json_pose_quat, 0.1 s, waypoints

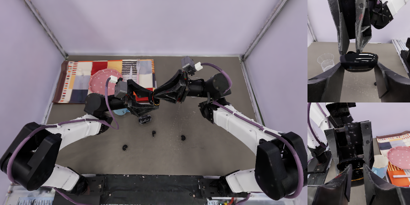R 300 -19 306, 0 99 13, 99 2 -16, 22. L 286 -6 275, 8 -97 23, -100 -8 1, 54. Camera 12 -10 801, 45 1 -89, 1 -100 0
{"right": {"position": [0.300, -0.019, 0.306], "rotation": [0.574, -0.502, -0.427, -0.486], "gripper": 0.022}, "left": {"position": [0.286, -0.006, 0.275], "rotation": [0.536, 0.456, -0.418, 0.575], "gripper": 0.054}}

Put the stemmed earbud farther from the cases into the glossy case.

{"right": {"position": [0.300, -0.044, 0.325], "rotation": [0.575, -0.497, -0.431, -0.487], "gripper": 0.021}, "left": {"position": [0.285, -0.007, 0.275], "rotation": [0.536, 0.453, -0.421, 0.575], "gripper": 0.035}}
